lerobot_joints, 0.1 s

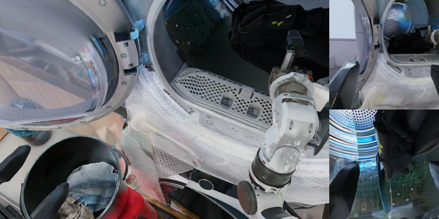R joints -57 -3 -20 -21 65 2 -83, 384 -219 53, 90 -40 -15, -17 -2 -98, 73. L joints 7 72 68 -17 -91 55 -40, 222 216 74, 69 -71 15, -72 -70 1, 77. Camera 82 71 404, 53 -9 -84, -17 -98 0
{"right_j1.pos": -57.4, "right_j2.pos": -2.6, "right_j3.pos": -20.2, "right_j4.pos": -20.8, "right_j5.pos": 65.2, "right_j6.pos": 1.7, "right_j7.pos": -83.0, "right_grip.pos": 94, "left_j1.pos": 7.1, "left_j2.pos": 71.7, "left_j3.pos": 67.9, "left_j4.pos": -16.9, "left_j5.pos": -90.7, "left_j6.pos": 55.0, "left_j7.pos": -39.9, "left_grip.pos": 99}

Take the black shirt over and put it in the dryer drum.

{"right_j1.pos": -53.7, "right_j2.pos": -1.6, "right_j3.pos": -14.8, "right_j4.pos": -37.2, "right_j5.pos": 70.3, "right_j6.pos": 10.5, "right_j7.pos": -88.0, "right_grip.pos": 95, "left_j1.pos": 7.1, "left_j2.pos": 71.7, "left_j3.pos": 67.9, "left_j4.pos": -16.9, "left_j5.pos": -90.7, "left_j6.pos": 55.0, "left_j7.pos": -39.9, "left_grip.pos": 100}
